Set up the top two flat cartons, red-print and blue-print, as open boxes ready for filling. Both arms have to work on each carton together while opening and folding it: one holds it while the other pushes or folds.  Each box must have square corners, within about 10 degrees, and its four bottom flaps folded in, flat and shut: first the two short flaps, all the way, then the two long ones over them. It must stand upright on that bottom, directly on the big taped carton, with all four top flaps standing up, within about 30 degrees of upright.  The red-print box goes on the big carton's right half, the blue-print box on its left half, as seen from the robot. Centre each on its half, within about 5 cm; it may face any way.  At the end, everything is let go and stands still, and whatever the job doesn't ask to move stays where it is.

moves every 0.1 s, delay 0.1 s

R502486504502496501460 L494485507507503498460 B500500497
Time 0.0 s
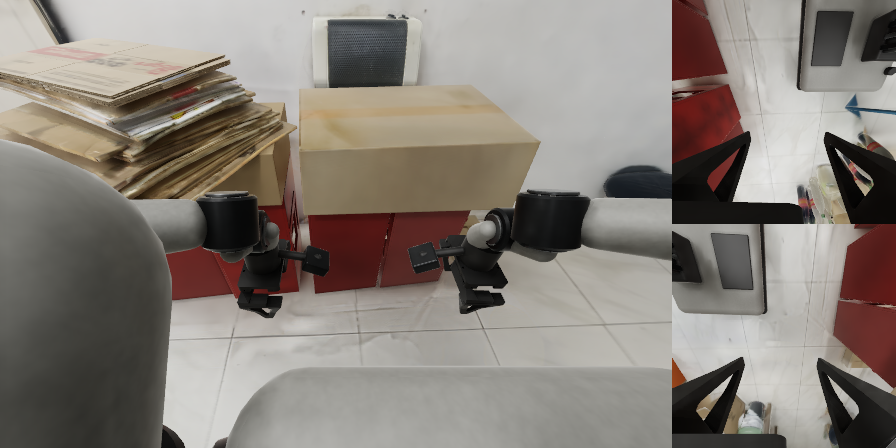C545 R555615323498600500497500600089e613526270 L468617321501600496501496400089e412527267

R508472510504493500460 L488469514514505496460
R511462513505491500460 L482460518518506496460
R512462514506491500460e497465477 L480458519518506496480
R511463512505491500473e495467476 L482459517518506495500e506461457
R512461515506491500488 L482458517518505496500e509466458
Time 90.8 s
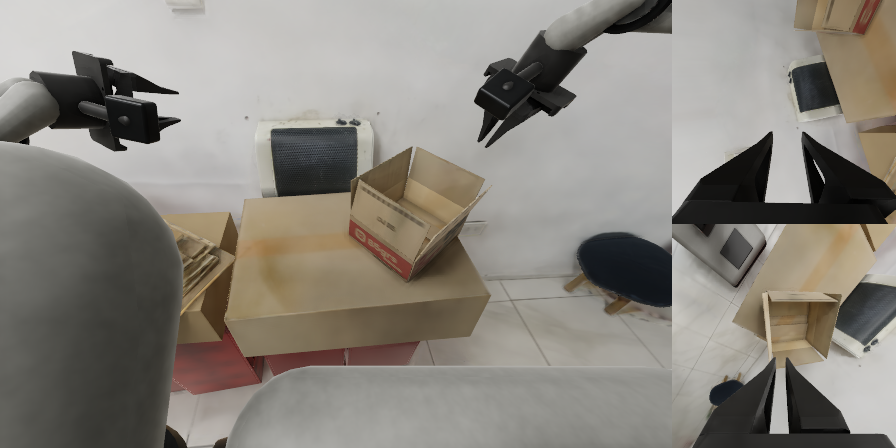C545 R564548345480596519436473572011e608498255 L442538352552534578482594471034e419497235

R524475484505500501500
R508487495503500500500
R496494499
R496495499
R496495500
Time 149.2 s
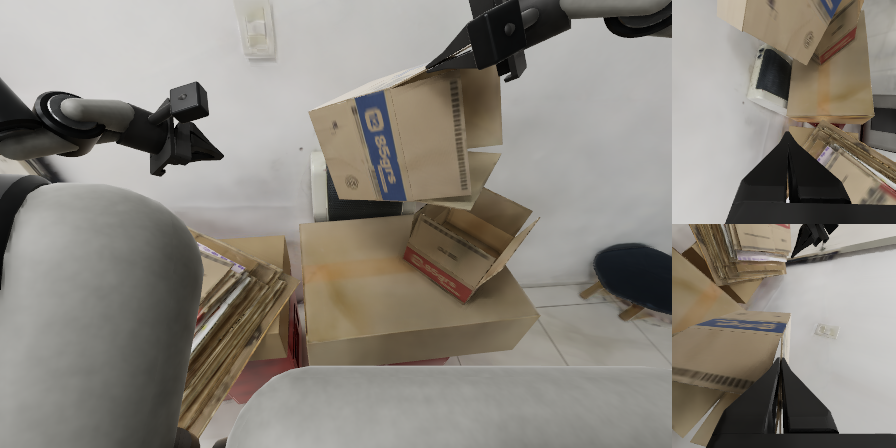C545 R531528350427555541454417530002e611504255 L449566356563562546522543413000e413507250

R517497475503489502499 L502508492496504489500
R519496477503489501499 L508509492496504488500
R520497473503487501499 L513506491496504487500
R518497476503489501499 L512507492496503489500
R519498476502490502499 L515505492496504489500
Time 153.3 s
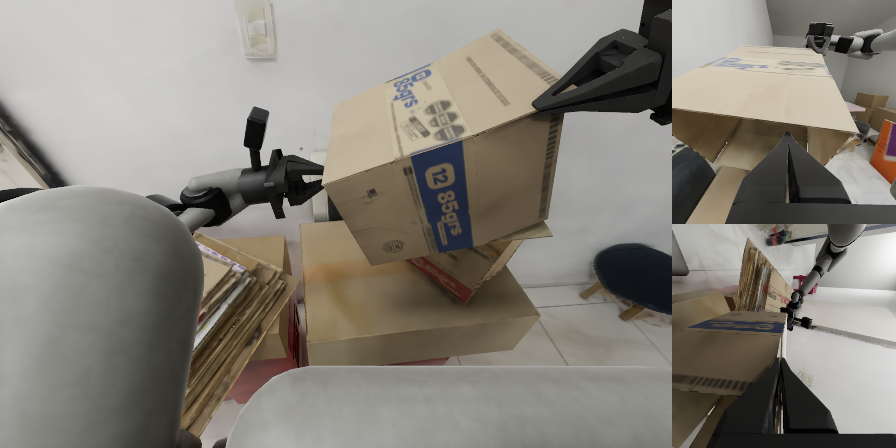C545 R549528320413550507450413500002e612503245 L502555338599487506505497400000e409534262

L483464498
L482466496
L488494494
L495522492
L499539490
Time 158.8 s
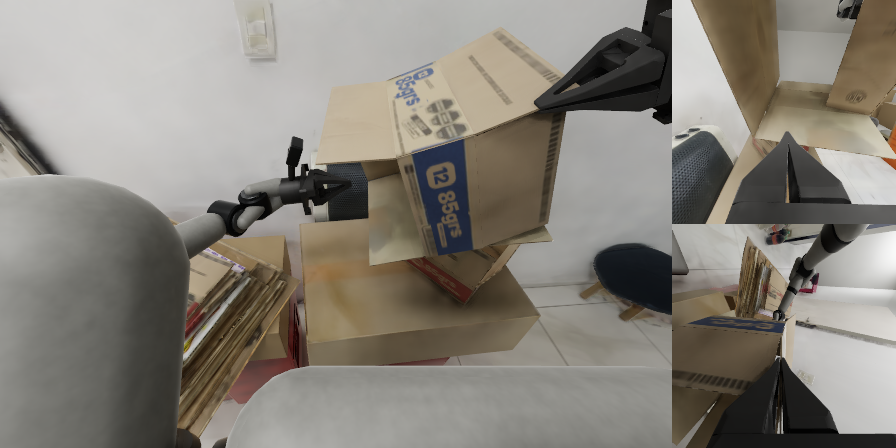C545 R549527320413550507450413500002e612503245 L506586372599489506506497400000e428566287

L499499522
L505497521
L507497529
L507495538
L509493522
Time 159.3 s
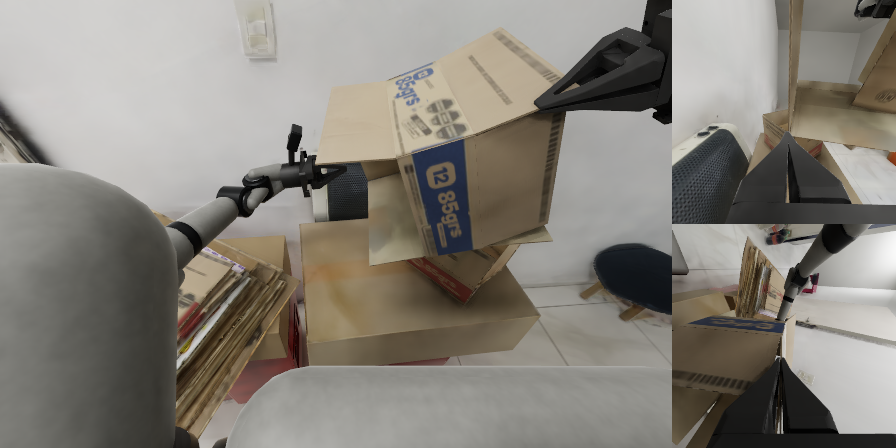C545 R549527320413550507450413500002e612503245 L506586387599490507507497400000e439567296

L521489510
L530487506
L529488507
L523489489
L514495472
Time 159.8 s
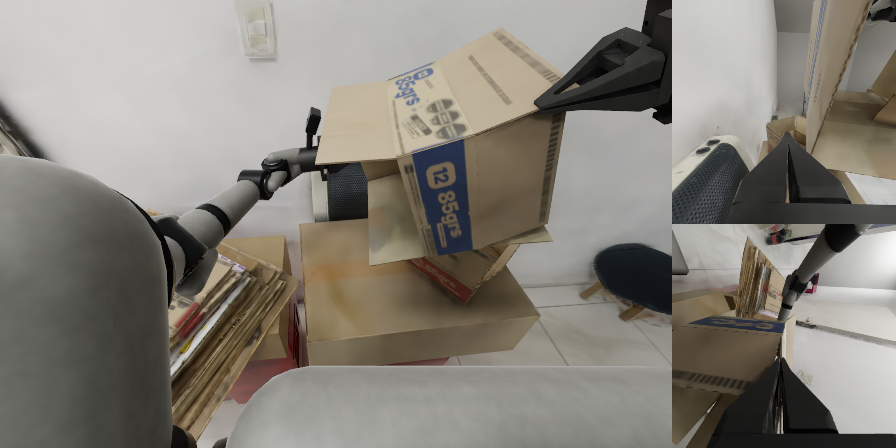C545 R549527320413550507450413500002e612503244 L520578387599488504504500400000e444565299

L505499472
L497506474498499502500
L500503469
L503500469e478503480
L509497474e484503485
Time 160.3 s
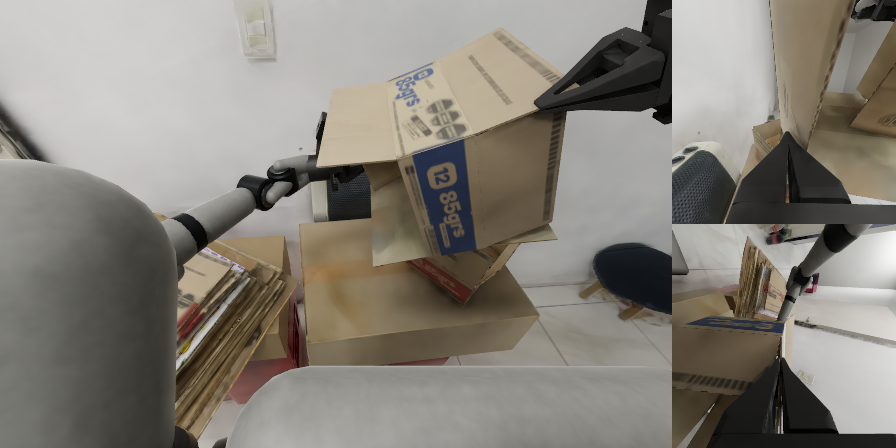C545 R549527320413550507450413500002e612503245 L523577373599488504504499400000e434565292

L515497475
L517495477
L522492484
L527491491
L522493493
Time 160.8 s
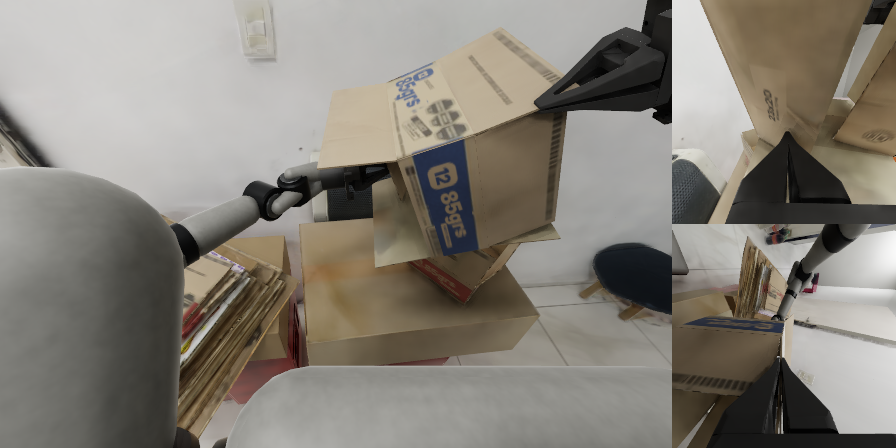C545 R549527320413550507450413500002e612503245 L531574365599489506506497400000e432566290

L525487496
L529487501
L523490500
L498502496
L475515494
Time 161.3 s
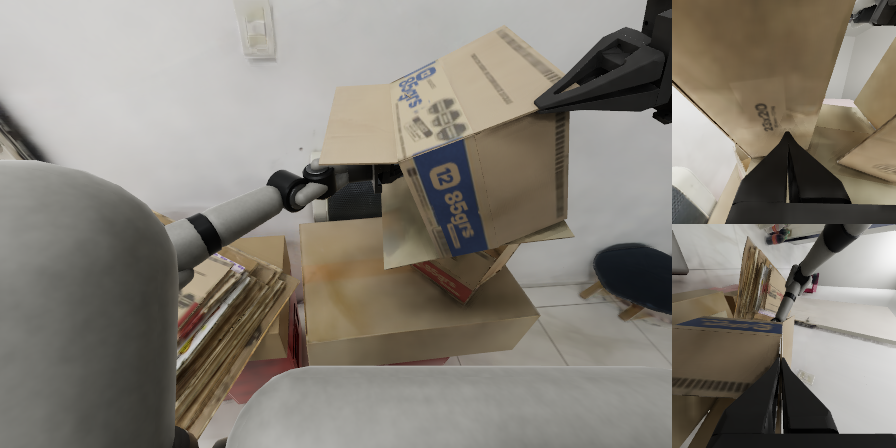C545 R549527320413550508450413500002e612503244 L539570364599489505504498400000e433565291

L467519493
L467521492
L467518492
L468515493
L467516493
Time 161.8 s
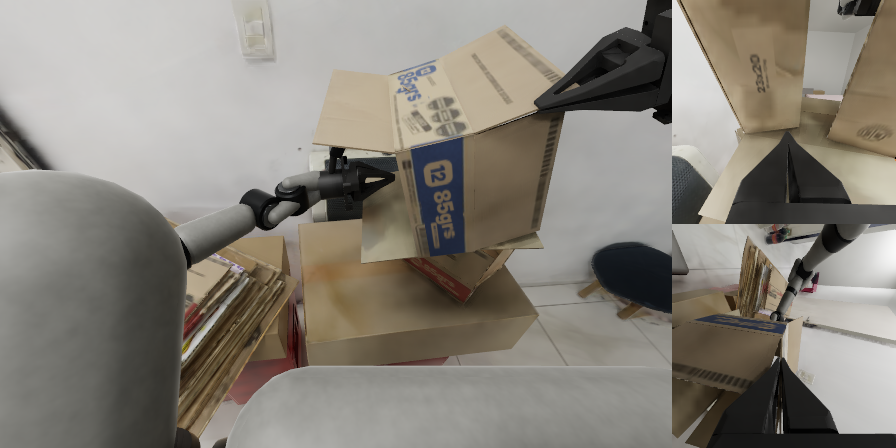C545 R549527320413550507450413500002e612503245 L525579361599490505505498400000e427565285

L468516492
L470515493
L480510496
L483508497
L483508497
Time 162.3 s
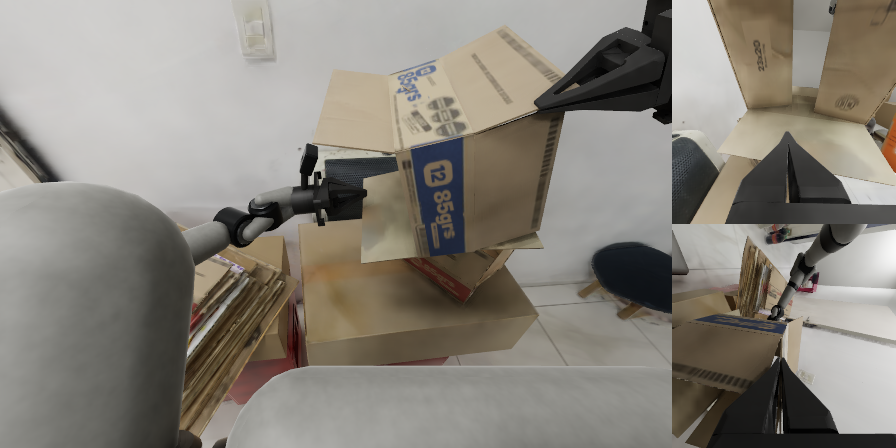C545 R549527320413550507450413500002e612503245 L513584357599489504504498400000e422565280

L482509498
L485509499
L488506499
L489505499
L491504499
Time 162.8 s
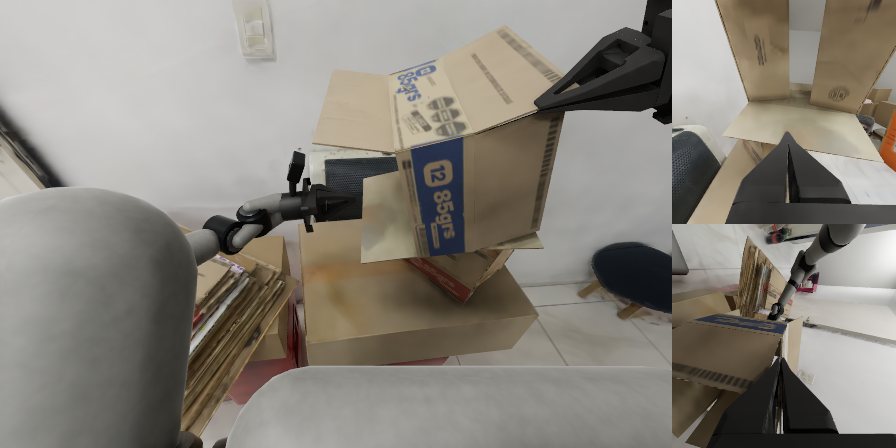C545 R549527320413550507450413500002e612503245 L508588356599489504504498400000e421565278

L492503500
L492503500
L491503500
L492504500
L494503500
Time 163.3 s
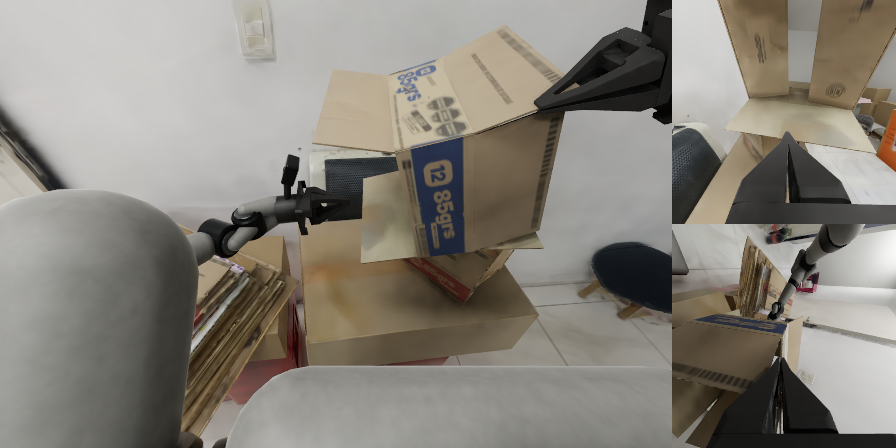C545 R549527320413550507450413500002e612503245 L506589355599489504504498400000e420565277

L495502500
L496501500
L497500501
L497500501
L497500501
L498500500
hold
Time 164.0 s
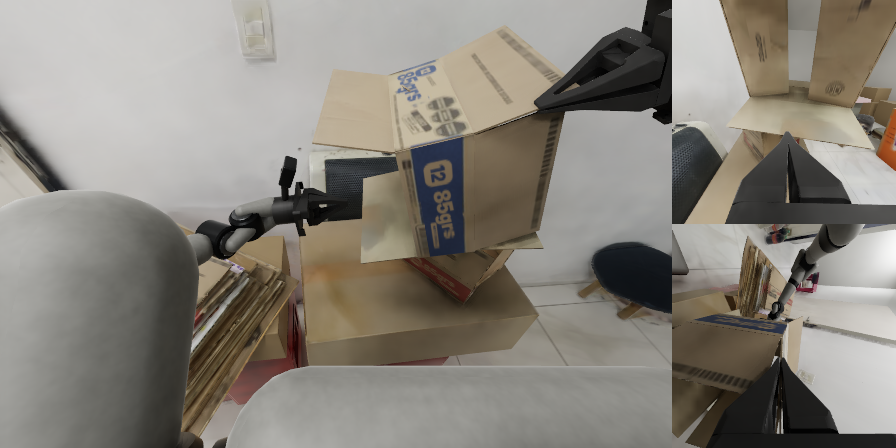C545 R549527320413550507450413500002e612503245 L505589355599490505504498400000e420565277

hold
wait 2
L504513497501500502500
L509528494501501504500
L512537493501501506500
L524528491501501505500
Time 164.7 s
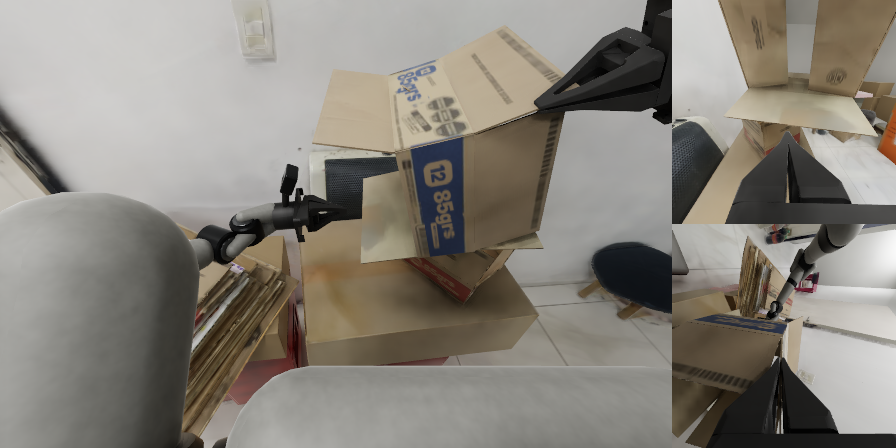C545 R549527320413550507450413500002e612503245 L506597354600495504504500400000e421567277

L533518490501501504500
L528509493
L523487495
L520469497
L511456498
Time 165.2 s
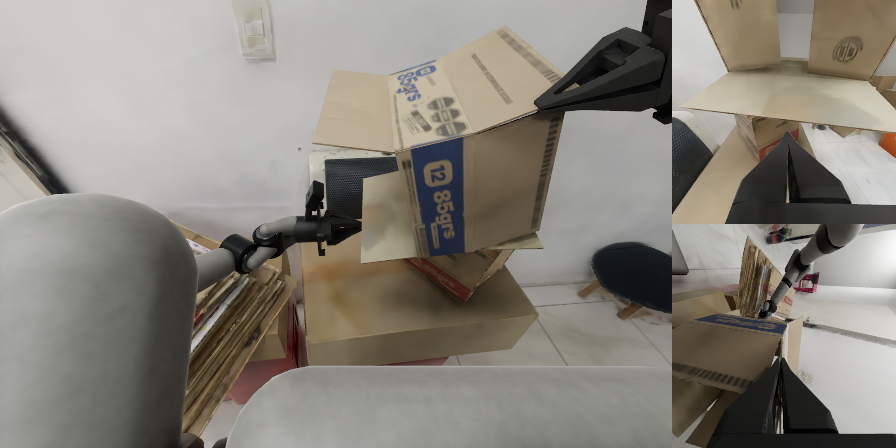C545 R549527320413550507450413500002e612503245 L518598351600497503503500400000e423568278

L496452503
L498456503
L508457501
L520461498
L527466496
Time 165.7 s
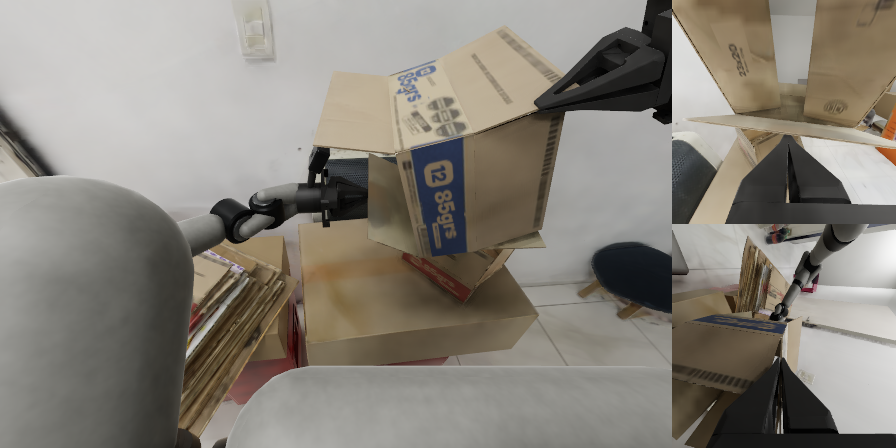C545 R549527320413550507450413500002e612503244 L521575352600498504504501400000e420558280

L531475496
L536480494
L510489497
L482498501
L464505504
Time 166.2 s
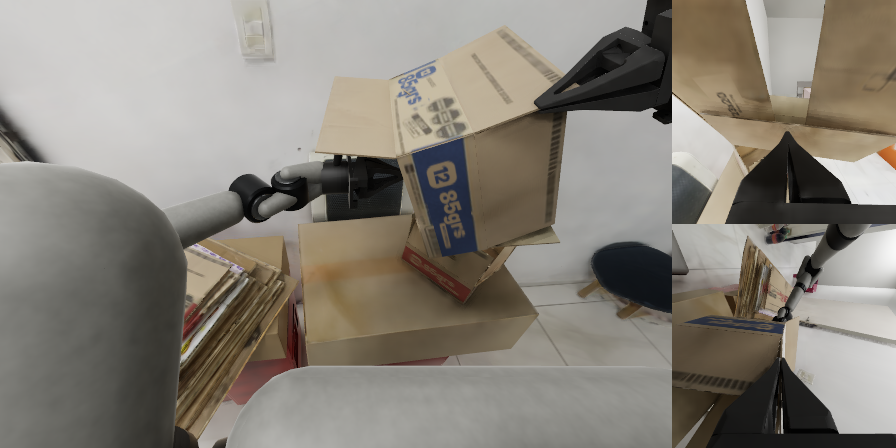C545 R549527320413549507450413500002e612503245 L525569351600497502502501400000e420555282

L475504506
L477503504
L472499503
L462498507
L463494507
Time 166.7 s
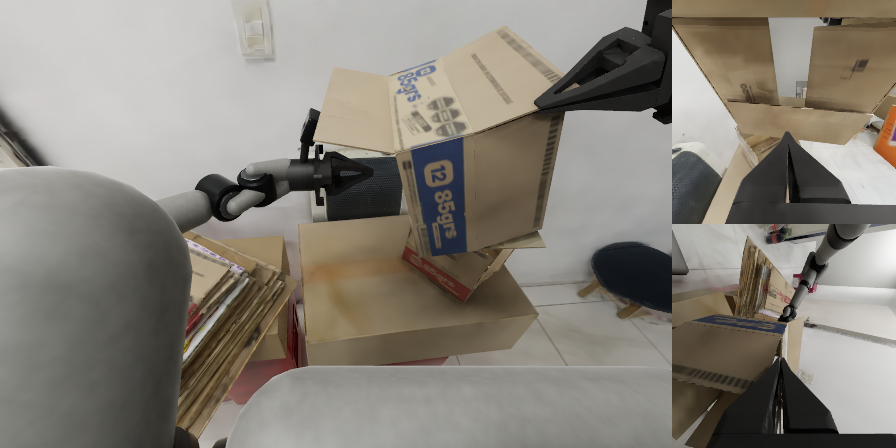C545 R549527320413549507450413500002e612503245 L512569354600498503503501400000e416550278

L467487505
L468482505
L465474506
L462463506
L472451504
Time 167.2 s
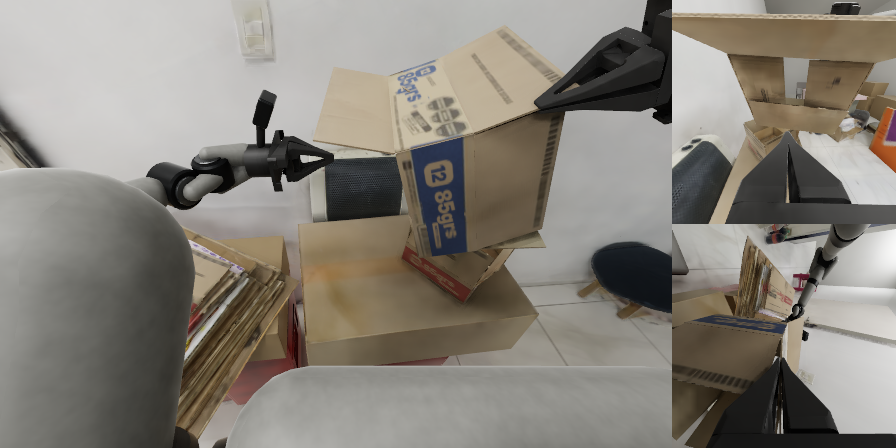C545 R549527320413550507450413500002e612503245 L494558356600496503503501400000e413541273

L484447503
L493444500
L497442497
L514461495
L531480493
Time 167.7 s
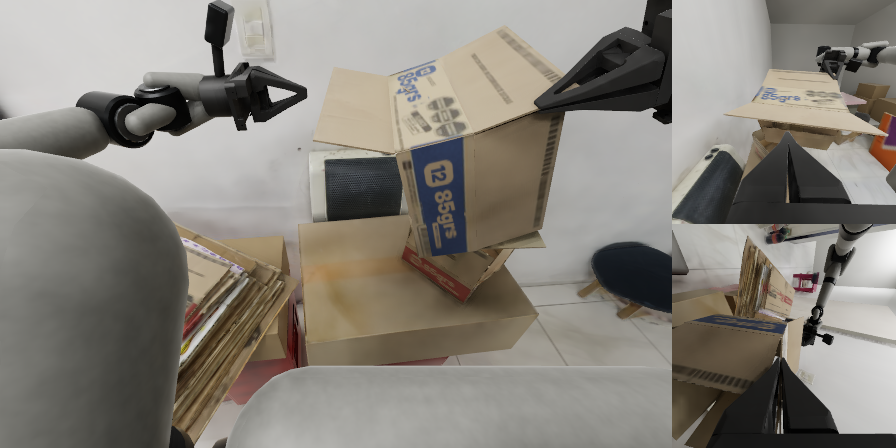C545 R549527320413550507450413500002e612503245 L489533357600498505505502400000e411530270

L534492493
L525513495
L516531497
L513529497
L513531496
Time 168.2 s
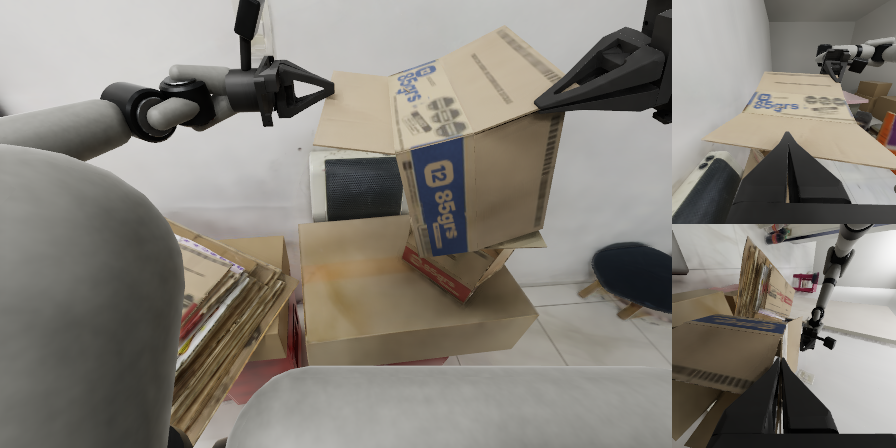C545 R549527320413550507450413500002e612503245 L500540356600498504504501400000e412532272

L515532496
L514528496
L520527495
L527524495
L526519494
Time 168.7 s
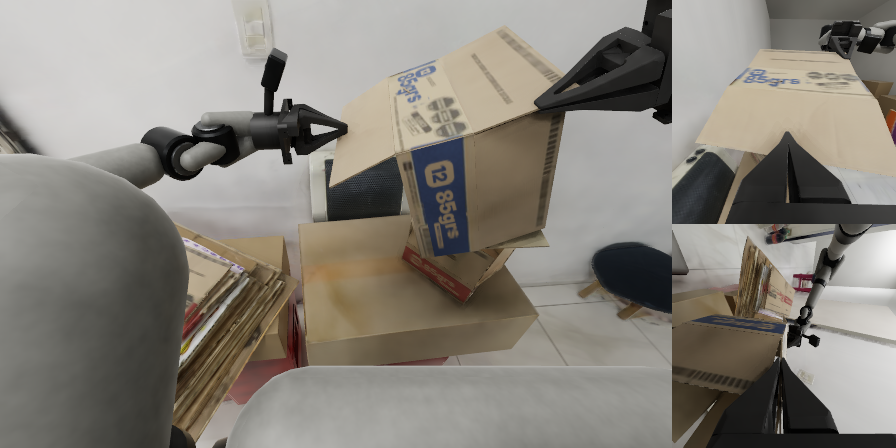C545 R549527320413550507450413500002e612503245 L508553355600498504504501400000e414540275

L530513493
L535508494
L532504493
L532498492
L534494494
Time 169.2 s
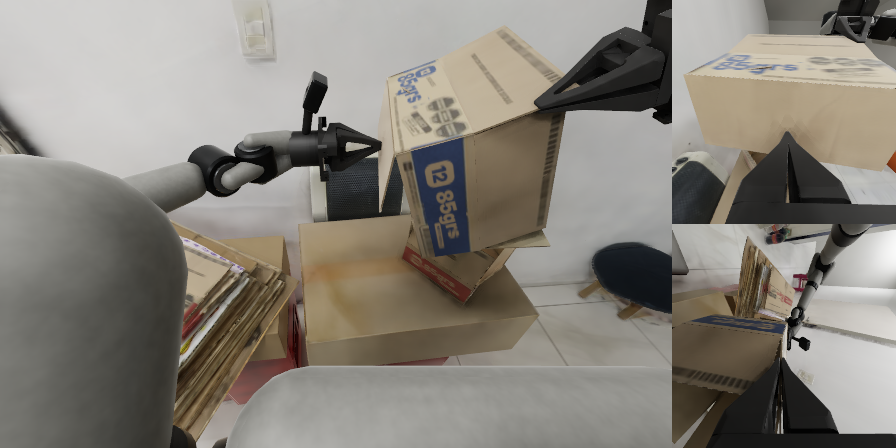C545 R549527320413550507450413500002e612503244 L519556353600497505505501400000e417546279

L527494494
L500501495
L477509498
L478511499
L476515502
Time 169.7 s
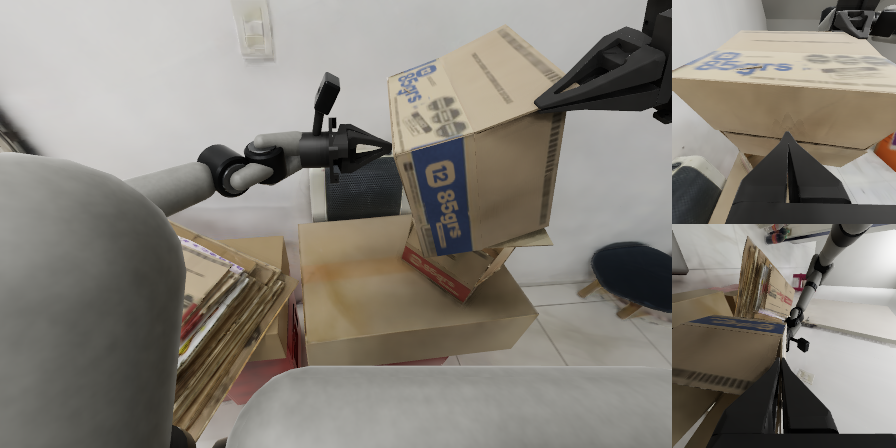C545 R549527320413549507450413500002e612503245 L519558352600498503503501400000e416546279

L472515502
L475513502
L476518502
L477518499
L476521500
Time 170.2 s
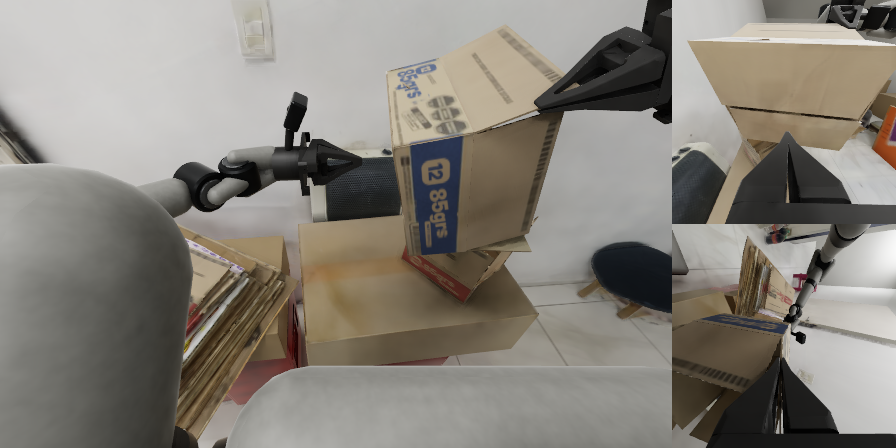C545 R549527320413549507450413500002e612503245 L508565352600497502502502400000e414546275

L486514501
L491510500
L491509499
L489512500
L491512499
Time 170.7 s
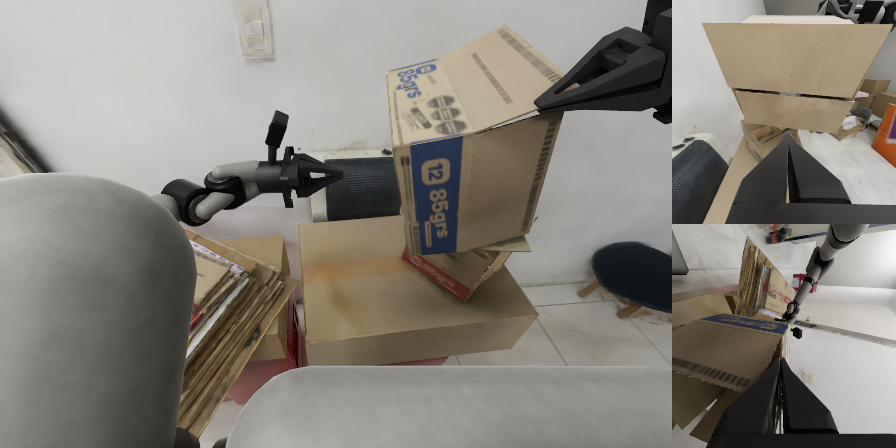C545 R549527320413549507450413500002e612503245 L501571352600497503503500400000e413548273

L493508499
L494506500
L495505500
L496505500
L496505499
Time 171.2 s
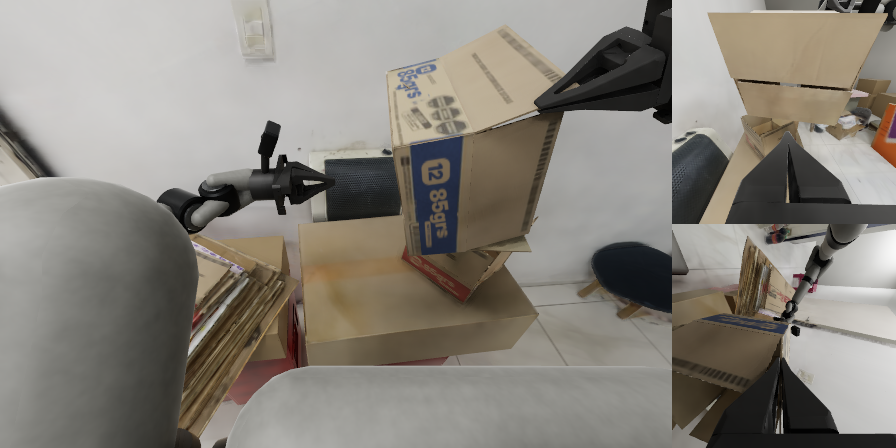C545 R549527320413549507450413500002e612503245 L499574352600497503503500400000e413549273

L496505500
L497505499
L498503500
L499502500
hold
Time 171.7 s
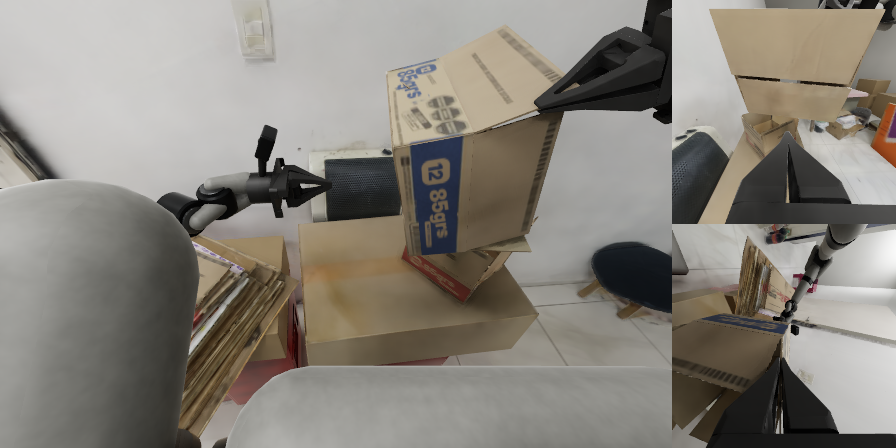C545 R549527320413549507450413500002e612503245 L497575352600497503503500400000e413549272

hold
hold
hold
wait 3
R486505502499503498499 L487497498500498501500
R472511505498507496499 L473494496500495501500
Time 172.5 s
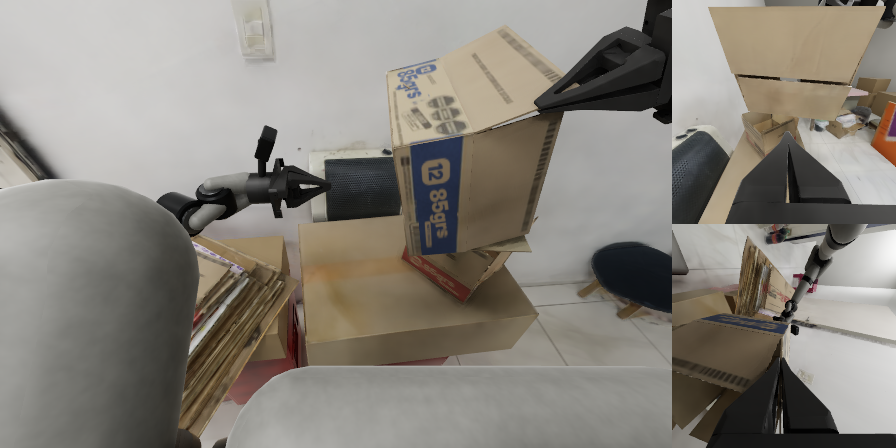C545 R546530321415551510449414503002e612503244 L494575352600499505505501400000e412547271

R464513504497507495499 L464492495500494500500
R478503502499504497499 L478493496500496500500
R478504503499505497499 L480494496499496500500
R471508505498507496499 L475491495500495499500
R463511503497507496499 L467491494500494499500
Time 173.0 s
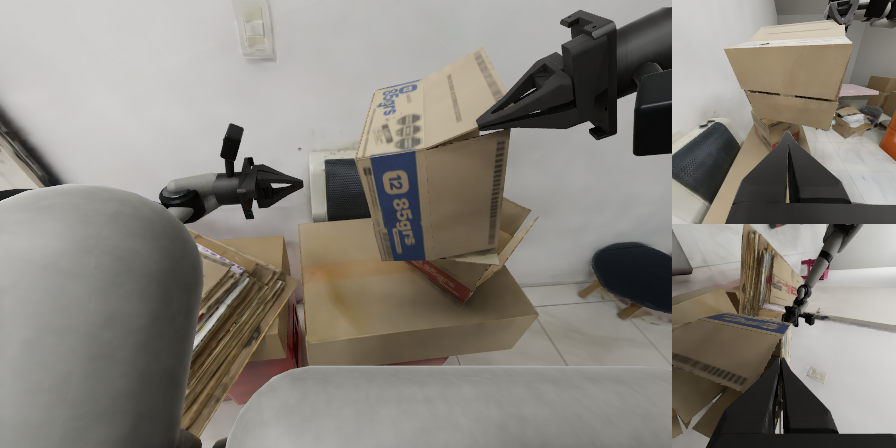C545 R535535324420558516444418512002e612503244 L482572350599499513513502401000e409540265

R476504501499504498499 L478495496499496500500
R478505502499504497499 L480496495499497500500
R472509504498506496499 L475494494499496499500
R464512503497507495499 L467493494499494499500
R474506499498503497499 L478496496499496500500
